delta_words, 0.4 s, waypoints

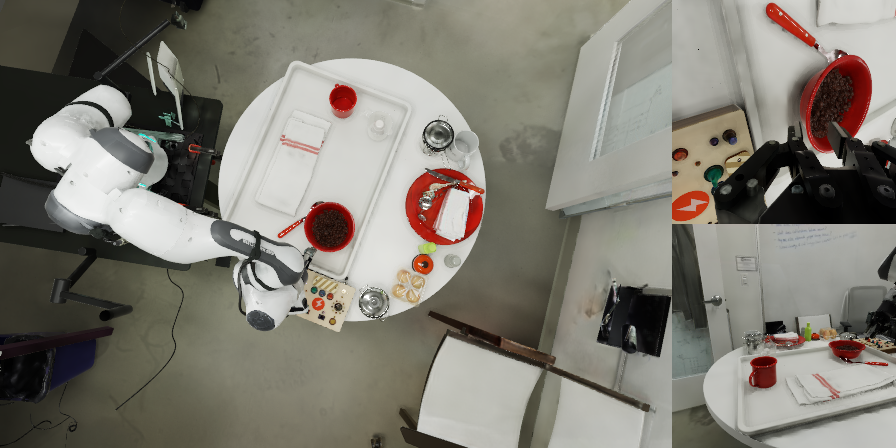R -83 1246 46, 28 83 48, 41 -56 72, 30. Camera 1351, 0 99 11, 100 0 0

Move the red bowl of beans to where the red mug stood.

R right 19 down 54 away 31 tipaway 0 close 1
